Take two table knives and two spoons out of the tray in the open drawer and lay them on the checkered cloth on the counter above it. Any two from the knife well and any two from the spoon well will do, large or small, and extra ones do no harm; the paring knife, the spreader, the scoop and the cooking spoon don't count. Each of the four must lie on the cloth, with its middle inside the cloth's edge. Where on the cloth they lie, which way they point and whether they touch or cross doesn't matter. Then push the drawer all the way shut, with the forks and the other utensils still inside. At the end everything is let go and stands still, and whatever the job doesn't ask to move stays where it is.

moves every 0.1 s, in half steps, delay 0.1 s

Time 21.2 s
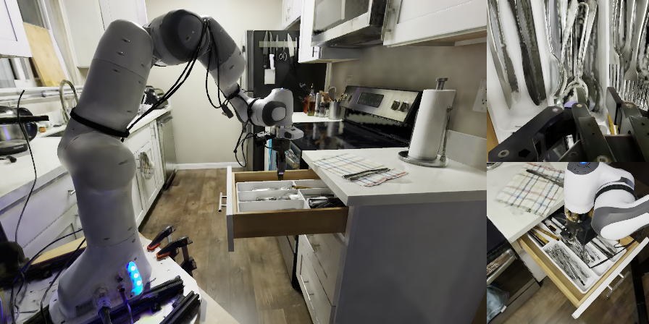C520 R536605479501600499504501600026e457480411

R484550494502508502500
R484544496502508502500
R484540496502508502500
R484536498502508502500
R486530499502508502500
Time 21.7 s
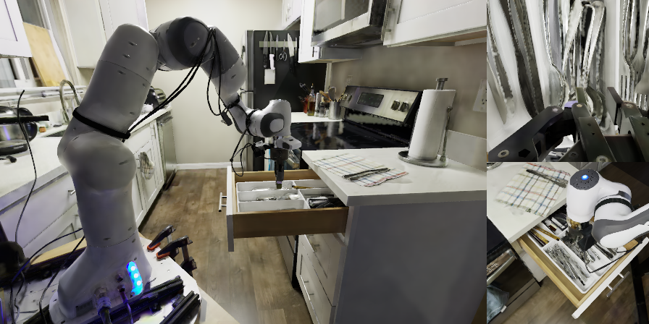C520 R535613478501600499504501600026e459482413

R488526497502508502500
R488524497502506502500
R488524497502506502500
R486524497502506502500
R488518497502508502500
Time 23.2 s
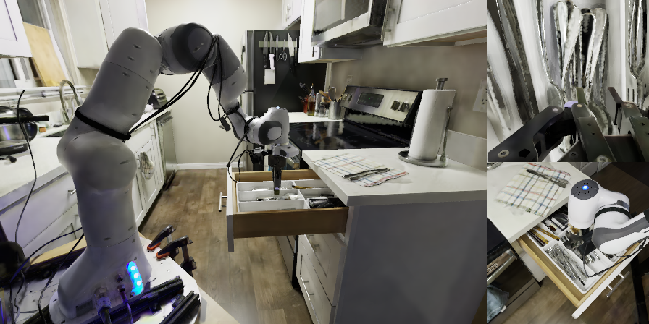C520 R533619478500600499508501600026e460484415

hold
hold
hold
hold
hold
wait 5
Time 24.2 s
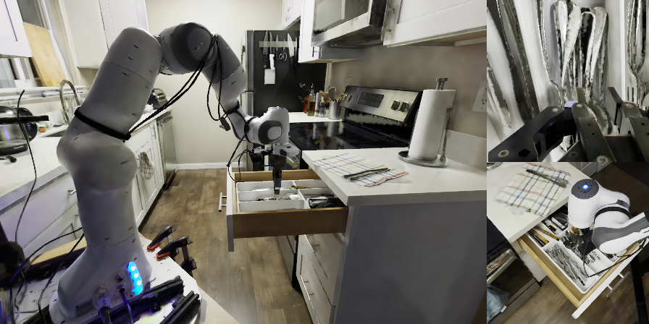C520 R533618478500600499508501600026e460484415

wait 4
R502512500
R504522502
R504522502
R506528505
R507532507
R507532509
R511532509
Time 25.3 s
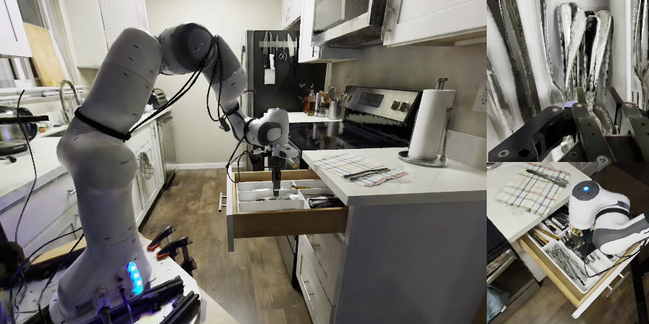C520 R532620477500600499508501600026e460485415

R513532509
R517530508
R520528506
R519522508
R519518508
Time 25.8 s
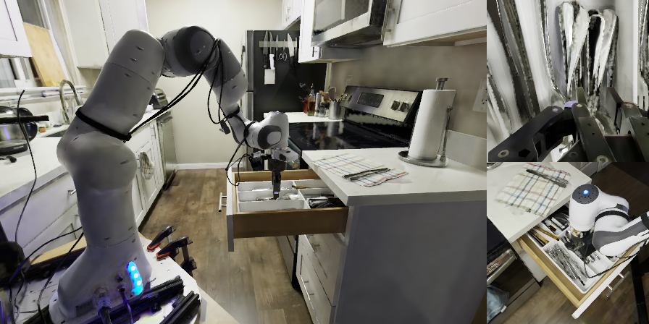C520 R532623476500600498508502600026e461486416

R519516510
R517516510
R517516510
R517516510
R517514510
R513512507
R508508505
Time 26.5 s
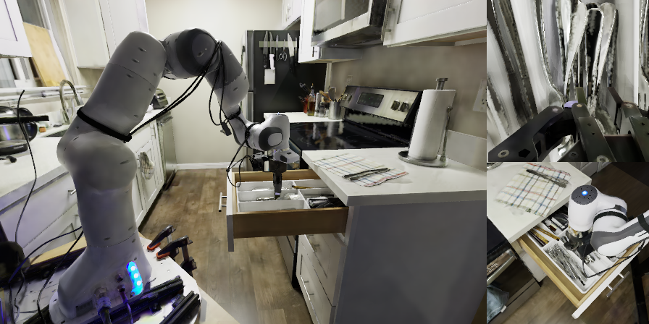C520 R534625477500600499508501600026e462487417

R504504502
hold
hold
R496498502
R496498502
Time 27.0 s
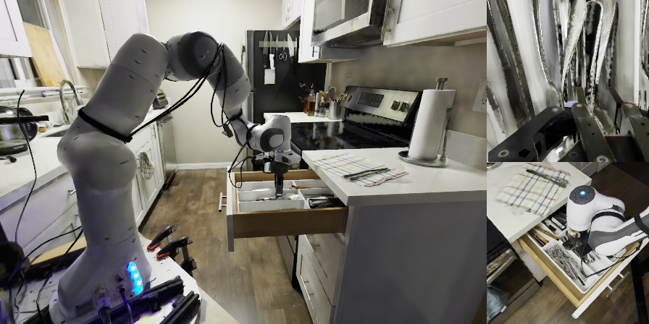C520 R535625478500600499508501600026e463489417

R496498502
R496498502
R496498502
R496498502
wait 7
R498508500
R500516500
R500520500
R500524500
R500524500
R500526500
R500526500500500500474
R500526500500500500474
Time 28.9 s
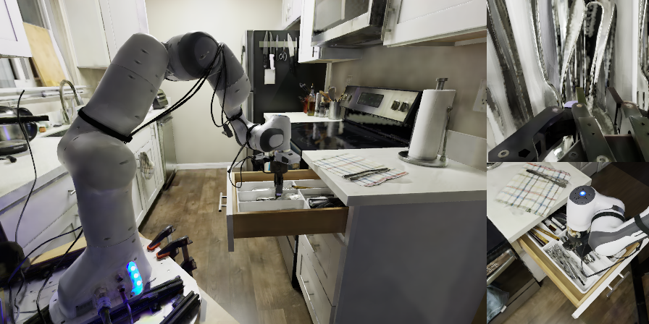C520 R535625478500600499507501600023e463489417

R500526500500500500477
R498526502500498500487
R500522504500498500493
R500522504500498500493
R500522504500498500493
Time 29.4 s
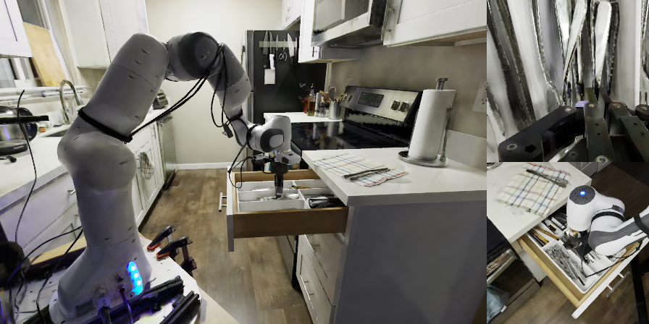C520 R535626478500600499507501600007e462488417

R500522504
R500522504
R500522504
R500522504
R498508502
R498492502
R498470502
R498446502
R498410500
R498380496
R497358494
R495350489
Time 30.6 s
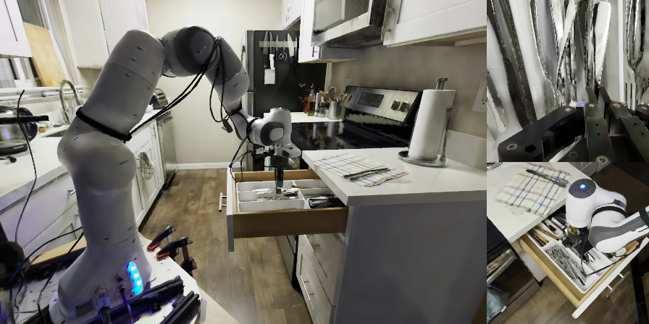C520 R535615480500600501507499600007e460485414

R495388485
R496430482
R498466480
R498486478
R498490478
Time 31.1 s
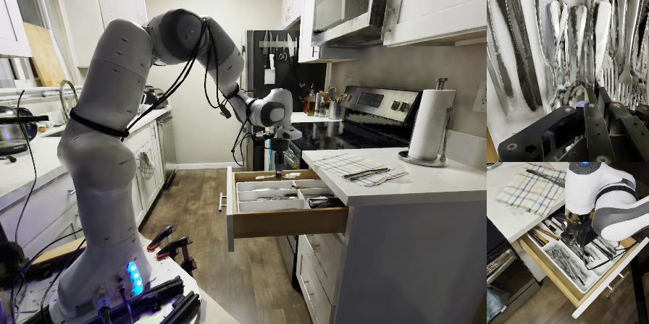C520 R534602480500600502507498600007e456479410

R500490478
R500488482
R499488488
R497488492
R496492496
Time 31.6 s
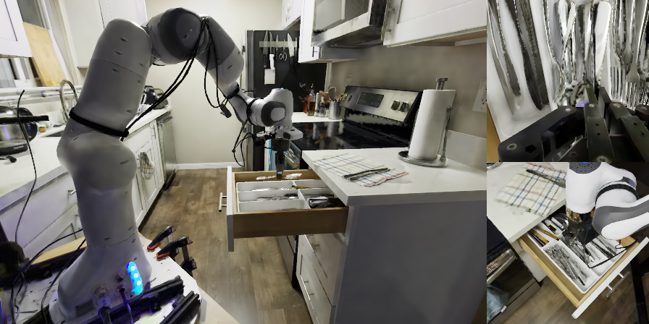C520 R535601478500600499507501600007e456478410

R496496498
hold
hold
hold
hold
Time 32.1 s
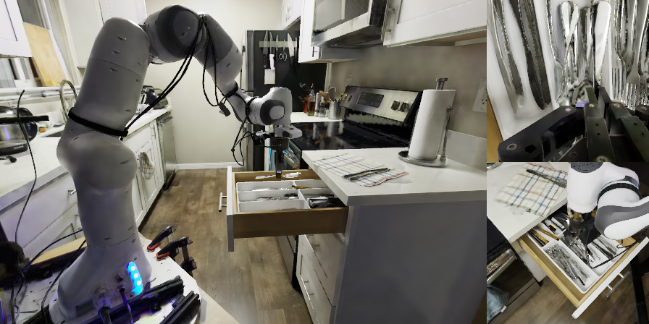C520 R534601477500600499506501600008e455477409

R504502502
R504502502
R504502502
R504502502
R504502502
R504502502
R502502502
R502502502
R502502502
R502502502
R502502502
R502502502
R502502502
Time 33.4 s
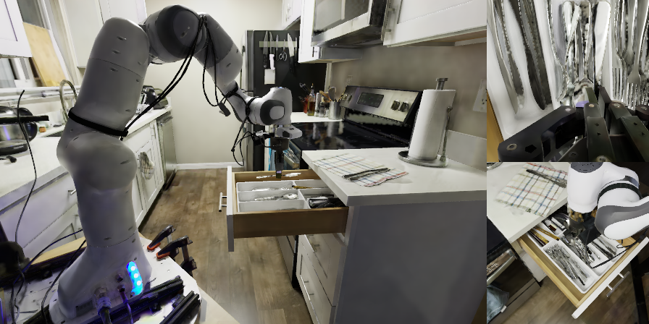C520 R534601477500600499507501600007e455477409

R502502502
R502502502
R522456502502496498493
R540410500502492496493
R559370498503488494493
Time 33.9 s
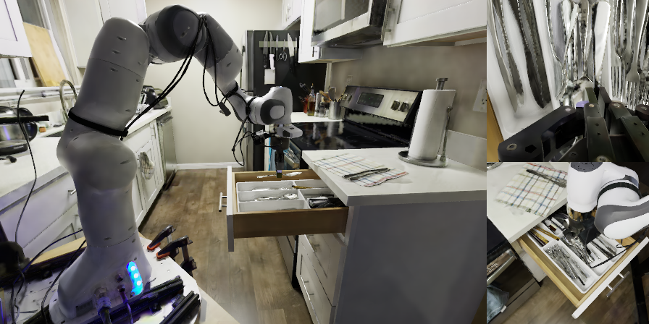C520 R537598479502600500506500600007e455477408

R563346490501484494493
R582358484501478494493
R598378483501472492493
R604426484499470492493
R604466486499472494493
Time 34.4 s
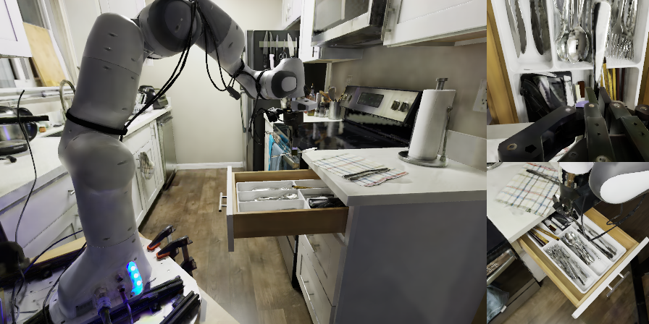C520 R553572477510600503496497600007e455475405

R601494492499472494493
R578510500496478498493
R580512502498478496493
R586510504499476494493
R596506503501474494493
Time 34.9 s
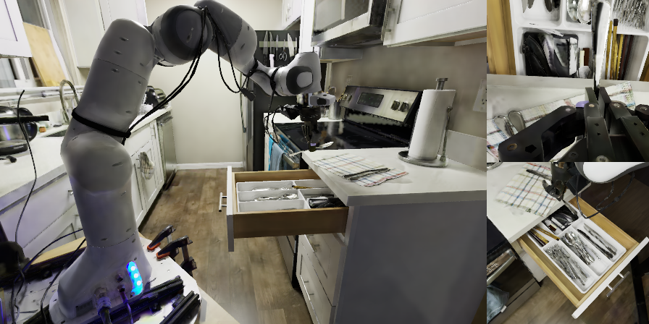C520 R569571475514599504485498599007e462480406

R584506502501478494493
R588506505501478494493
R590508507503476494493
R598508508503474492493
R581508510503478494493
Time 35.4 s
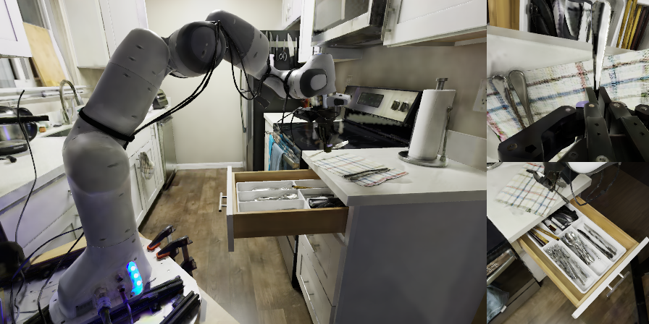C520 R585572473519598505474500597007e470488408

R585510510505478494493
R589510513505474494493
R597510511505472492493
R581510512505476494493
R563528512504482498493
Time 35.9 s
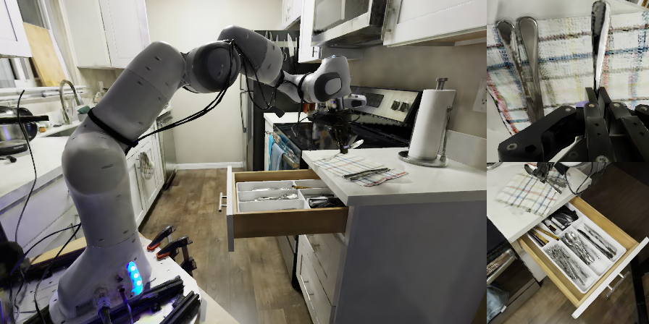C520 R600573472525596507464502593007e478498409

R543538514504486502493
R530544517506488503493
R519542516506490505493
R511534515506492505493
R507522515506492503493
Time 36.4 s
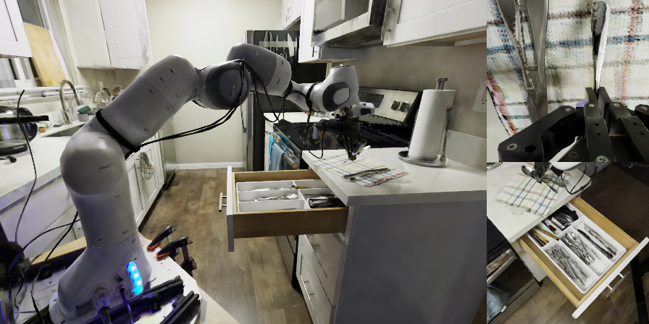C520 R606581472526596507461503592007e483507409

R505516515506492503493
R503514514506492503493
R503516514506492503493
R503520514506492503493
R503522514506492503493
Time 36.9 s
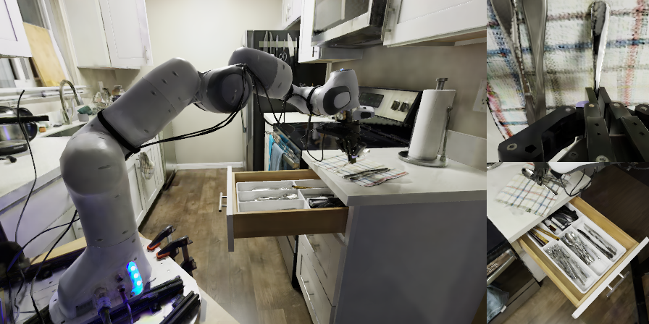C520 R606583472525597507461503592007e484509410

R503526512508492501493
R503524512508492501515
R503522512506492503515
R501518510506492503515
R501512512506492503505
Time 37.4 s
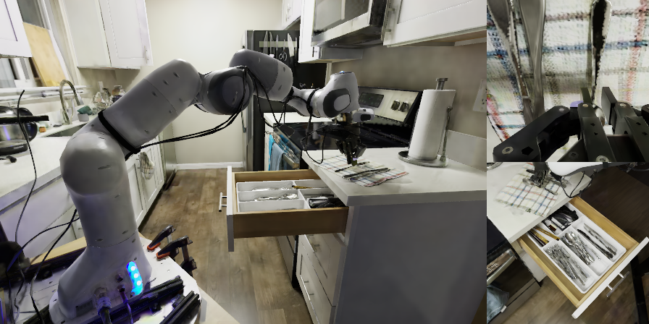C520 R606586472525597507461503592022e484510410

R501504512506492501500
R501502512508492501500
R501502508506494501500
R500504504
hold
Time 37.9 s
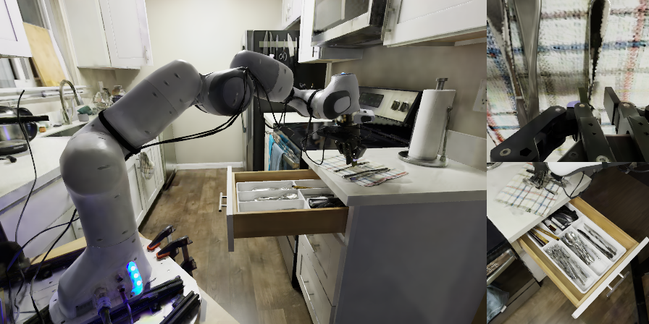C520 R607586473525596511458501591022e485511410

hold
hold
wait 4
R486474499
R474448497
R442446500497508506500
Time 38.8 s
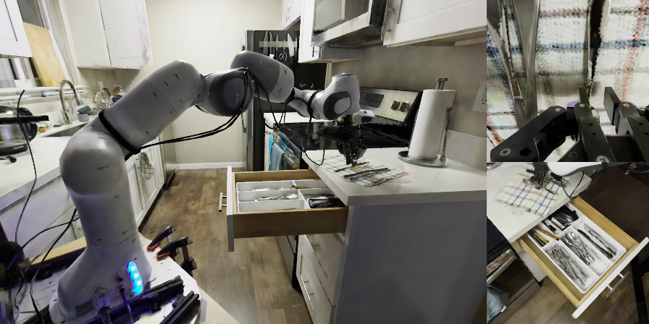C520 R607585474525596512457500590022e484509410

R414454500497514510500
R390470499497520514500
R404482491495518512500
R403490485495522512500
R401496480493524511500
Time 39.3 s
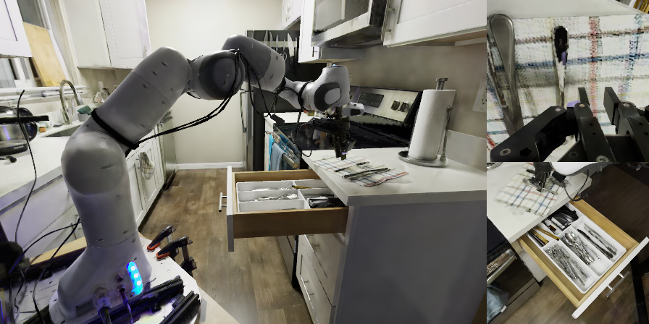C520 R594580477520597511463498593022e478499410

R393498482493526511500
R409496483495522510500
R407494483495522510500
R403492481495524510500
R395494482493526509500
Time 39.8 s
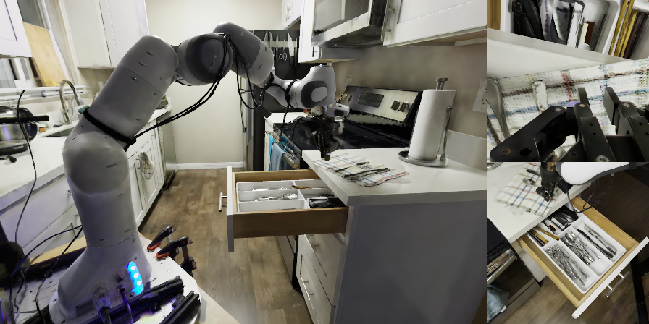C520 R579581478514599507473497596022e470490410

R411492483495522508500
R409492483495522508500
R405492483495524508500
R397494482493528509500
R413492484493524507500
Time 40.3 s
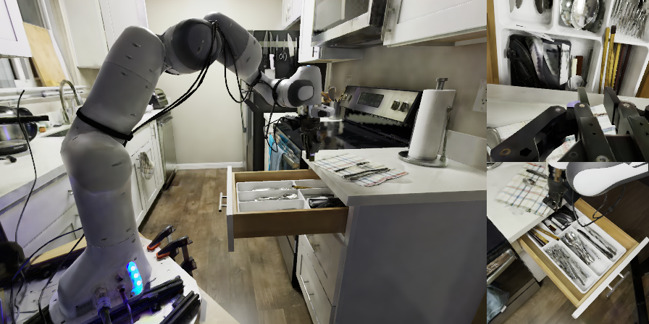C520 R563582479509600504484497599022e463483409

R411500483493524509500
R409508481493526511500
R401516480493530513500
R418512480495526512500
R424526480495520508500
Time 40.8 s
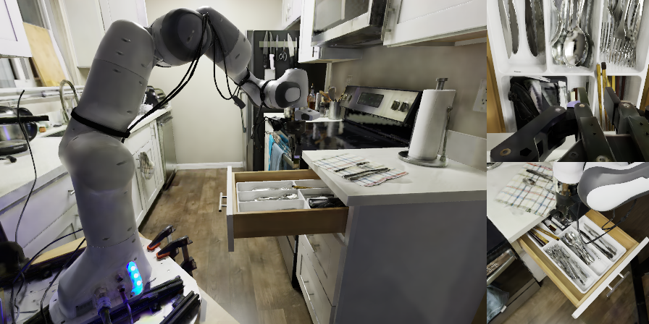C520 R548586480503600502496498600022e458479409

R431540481495516506500
R431554483498514504500
R447544487498512502500
R459552488498510500500
R469560489498508500500
